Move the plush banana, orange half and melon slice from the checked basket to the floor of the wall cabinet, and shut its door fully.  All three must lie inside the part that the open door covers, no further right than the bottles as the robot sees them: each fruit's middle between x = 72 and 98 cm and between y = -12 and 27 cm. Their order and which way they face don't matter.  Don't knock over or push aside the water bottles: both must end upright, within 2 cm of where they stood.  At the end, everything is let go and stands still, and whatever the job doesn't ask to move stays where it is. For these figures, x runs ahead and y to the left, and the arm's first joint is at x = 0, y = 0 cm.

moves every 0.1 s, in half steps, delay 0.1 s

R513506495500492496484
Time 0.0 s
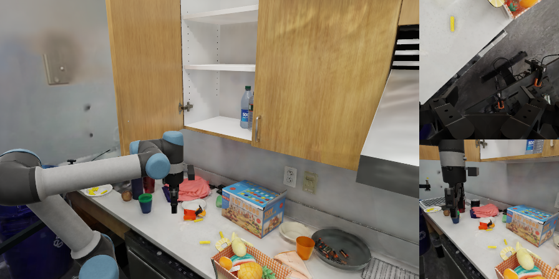C517 R464647485497600499512500401085

R525512493503484492484
R562528481506462483484
R594544472511442473490
R633562458514418461500
R664576449517398454500
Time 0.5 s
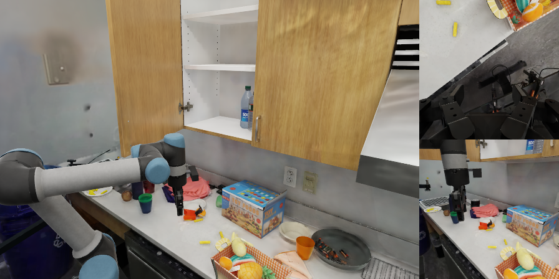C517 R471649484504600502525501403069

R683584443518386448500
R694590439518378442500
R700592437521374440500
R704596436521370438500
R698592437521374440500
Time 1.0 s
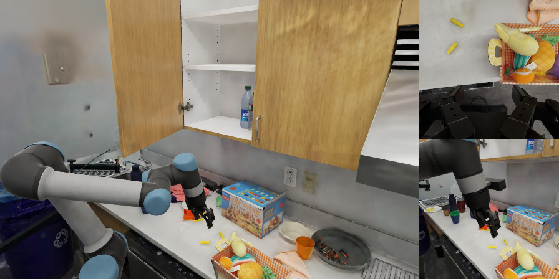C517 R497661477523595520572497431069

R692590438520378442500
R661576447518398450500
R628562456514418459500
R586544467511446471500
R551528479506468483500
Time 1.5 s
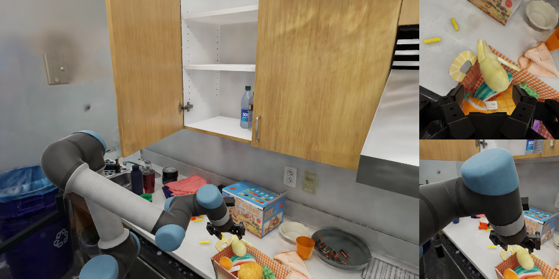C517 R522672470529586543595480477069

R525516489503484490500
R513510495502492496500
R504506496
R502504498
hold
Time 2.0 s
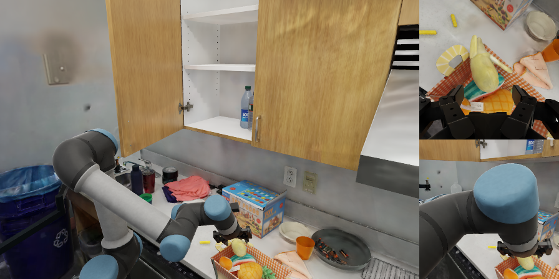C517 R527674468529583548596474487069

hold
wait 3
R502508504500498502500
R505518509499494506500
R512544519503486512500
R517568530504476519500
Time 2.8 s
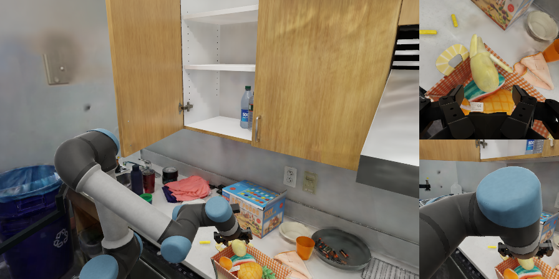C517 R527675468527583549596475488069

R520582538504476519500
R519590544504478519500
R517584546503484512500
R513576546501490508500
R510560537500494504500
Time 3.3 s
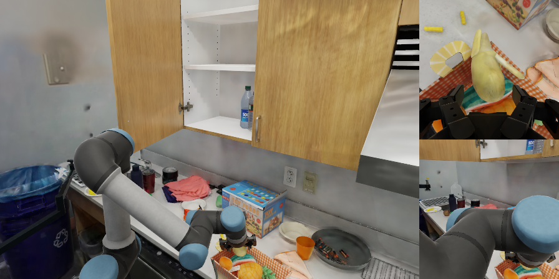C517 R530687473515584552599484497069

R507544531
R504528521
R502518514
R499510508
R499506506
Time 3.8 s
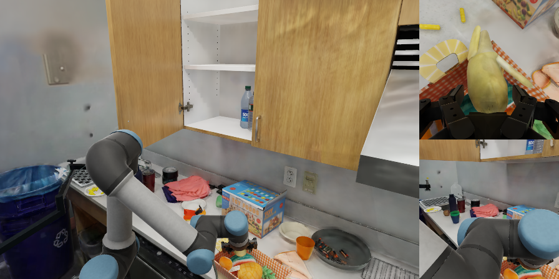C517 R531693477513584553599486499069

R498504504
R498504504
R498504502
hold
hold
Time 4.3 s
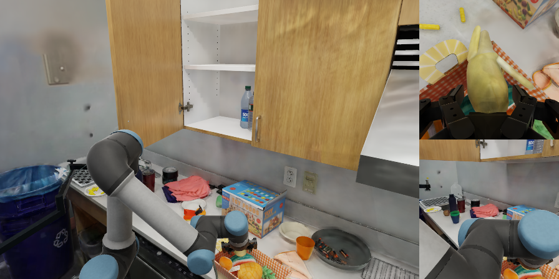C517 R531693477513584552599485499069

hold
hold
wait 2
R500498500500500500460
R500496498500500500460
R500496498500500500460
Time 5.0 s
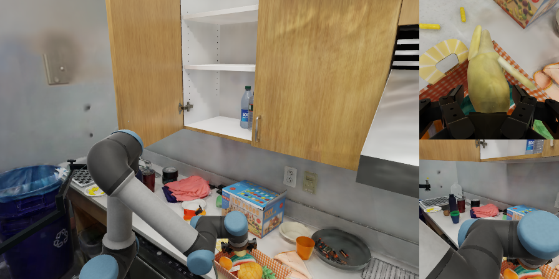C517 R531694477513584552599486499069

hold
R500496498500500500460
R502496498500500498460
R502488500500500498460
R502482500500500498460
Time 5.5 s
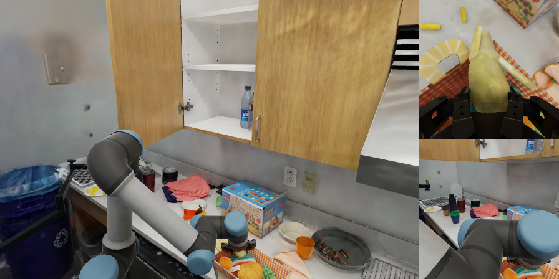C517 R531694477512584552599486499041

R500460504
R497438506502502498490
R479410526502514496490
R463386546505528492490
R446368571511538487490
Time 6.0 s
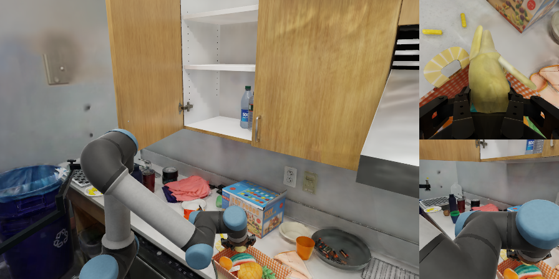C517 R530687478514584552599485497040

R432356587516542484490
R426346603526536483490
R426336611536528482490
R425330617540520484490
R427326621542514486463
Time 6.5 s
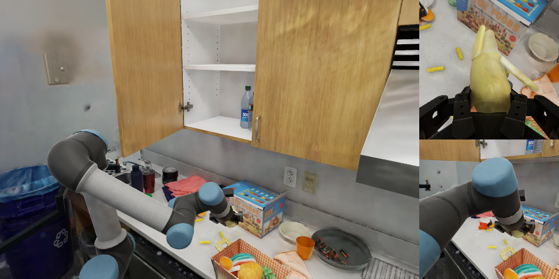C517 R521665491531577556595478477038

R427324621537510492463
R426324623533508496463
R427322621528506499490
R427320621526506503490
R427320621522506504490
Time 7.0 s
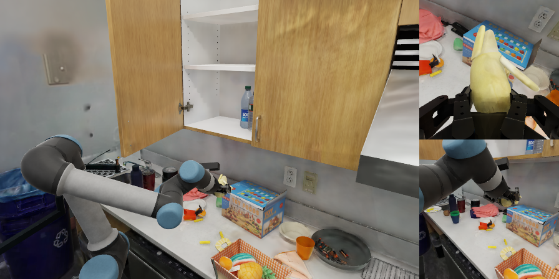C517 R511639509538564567592480468038

R427320621519506508490
R427320621515508510490
R427320621515508512490
R427320621513508513490
R427322621513506513490
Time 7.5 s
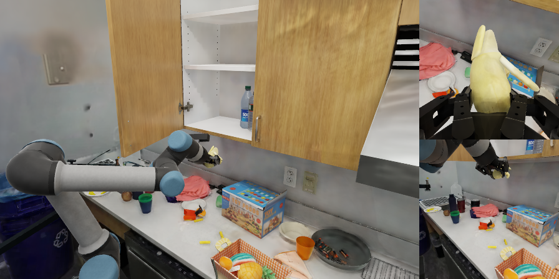C517 R500613526538559571592486463038

R427324621513506513490
R427324621513506513490
R433336613513506513490
R438348604511506511490
R451380583509504509490
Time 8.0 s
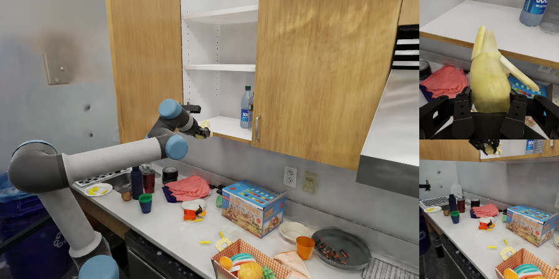C517 R490586544536557574591495459038

R461408566507504509490
R475442544503502506490
R485466529
R492484515
R497494510
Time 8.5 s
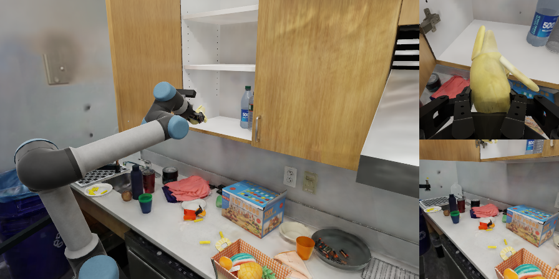C517 R484573553536556575590500457038

R497498506
R500500504
hold
hold
hold
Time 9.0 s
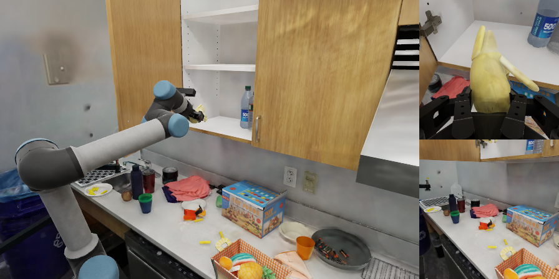C517 R484572553535556575590500457037

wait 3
R505502513
R509504527
R523508565
R536514598
R549518638
R558522665
R563528682
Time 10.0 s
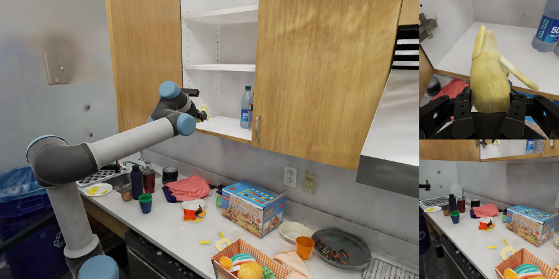C517 R488574564535556575590500457037

R566532688
R562544672
R556554653
R545558620
R536558592
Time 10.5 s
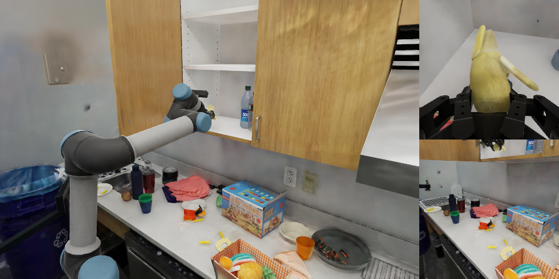C517 R497580590535556575590500457037

R525548565
R519538544
R511524527
R506514515
R503506508
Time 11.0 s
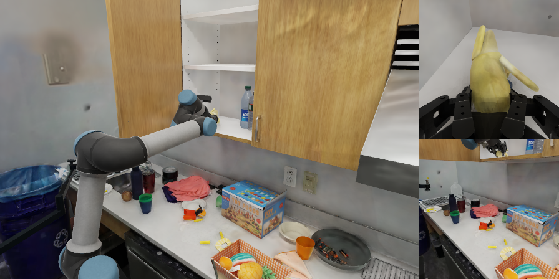C517 R501587600535556575590500457037

R502502504
hold
hold
R500500500500500498537
R500498500500500498537
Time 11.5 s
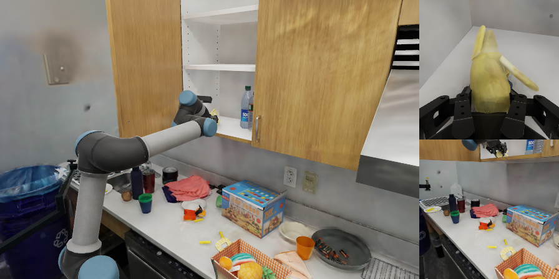C517 R501587601535556575590500457037

R500498498500500498537
R500500498500500500537
R497496492500500500529
R493494487500500500516
R484478466
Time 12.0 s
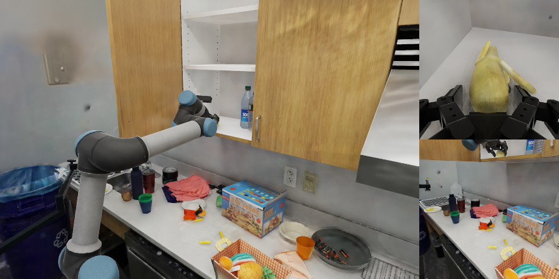C517 R502587601536556575590500457073

R476464447
R459450413
R446444384
R434456350
R423470325
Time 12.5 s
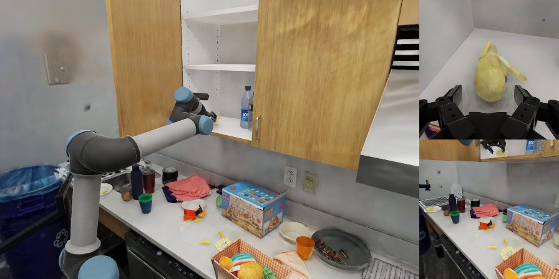C517 R497582592536556575590500457074

R427500305498504504500
R432526293496504504500
R452562294491508507500
R472590296489510509500
R495618306487514511500
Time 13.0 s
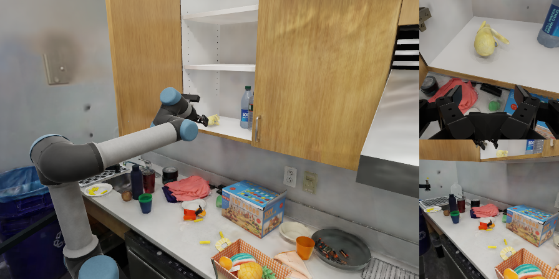C517 R487582563536557573590500456074

R512636314485516512500
R523648321482516514500
R531654326482518514500
R535656327482518516500
R537658329482518516500
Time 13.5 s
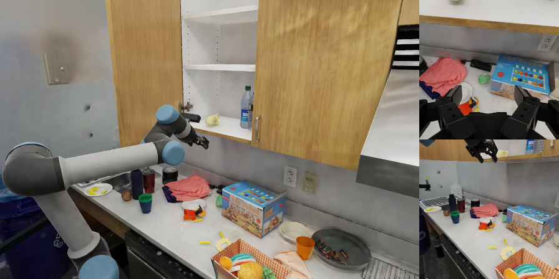C517 R489602536538565565586501449074

R537658329482518516500
R537658329482518514500
R537658329482518514500
R537658329482518514500
R537658329480518514500
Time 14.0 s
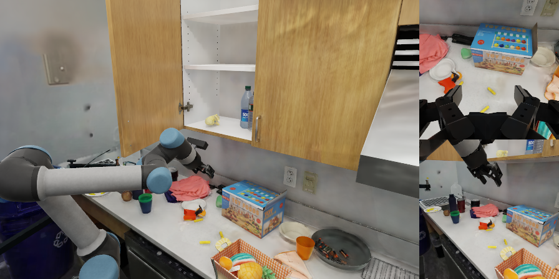C517 R496625510539574555581502441074

R535658331480518516500
R535658331482518516500
R535658331482518516500
R535658331482518516500
R535658331482518514500
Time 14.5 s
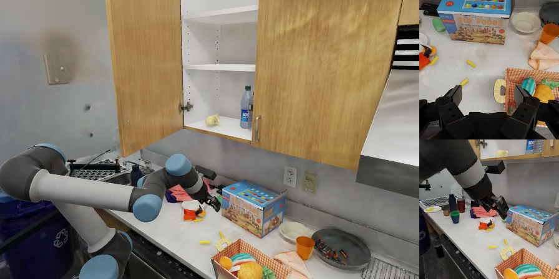C517 R502649485537582544575502433074

R533650341482516514500
R530640350485516512500
R523612380487512511500
R518588405491510509500
R511558439493506505500
